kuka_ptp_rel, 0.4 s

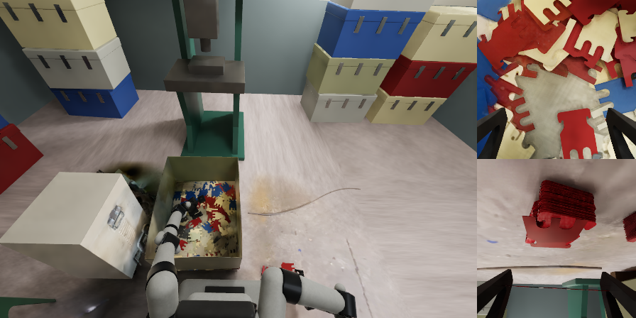R joints -16 75 -81 -86 -112 31 -8, 258 -370 88, 66 8 -75, -11 99 1, 78. L joints -41 12 -23 -30 -13 4 -49, 602 211 170, 33 -40 -86, -86 -51 -10, 89. Camera -45 -35 1349, 69 -1 -72, 2 -100 3

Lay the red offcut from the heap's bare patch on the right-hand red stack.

R: GRIP(43.8)
L: PTP_REL {A1 4.60, A2 -0.51, A3 4.50, A4 3.02, A5 -3.91, A6 1.23, A7 2.92}
L: GRIP(90.0)
